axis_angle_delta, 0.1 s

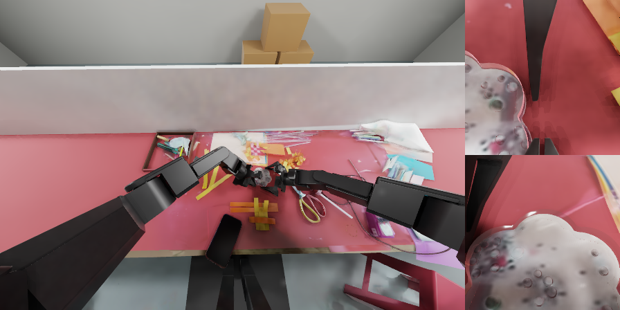R 428 -134 15, 26 79 -56, 95 -32 0, 100. L 394 -74 17, -33 -64 -70, -89 45 1, 3. Base. Camera 217 26 617, 49 0 -87, -1 -100 0

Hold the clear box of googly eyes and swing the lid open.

right position: -0.1 -0.1 0.0; rotation: 0.86 -0.46 -0.20 0.4
left position: 0.8 -0.3 0.0; rotation: 0.70 -0.70 -0.11 0.5
base: 0.0 0.0 0.0
